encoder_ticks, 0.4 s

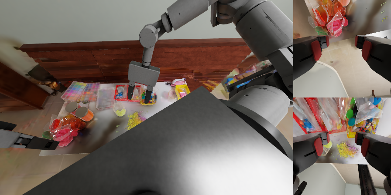R joints 15 75 137 82 128 -46 -93, 483 -178 93, -5 25 -97, -69 -71 -15, 106. L joints -158 -65 139 -111 -80 127 -33, 447 373 216, -1 2 -100, -71 -70 -1, 106. Torso joints 516. Base. Head -32 58. Camera 131 -31 726, 44 -28 -85, -53 -85 0
2216,2898,3608,2985,3509,1530,990,106,253,1306,3624,782,1140,3493,1670,106,516,0,0,2048,1685,2708

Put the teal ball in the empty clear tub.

2201,2893,3627,2968,3482,1503,923,106,253,1306,3624,782,1140,3493,1670,106,516,0,0,2048,1685,2707
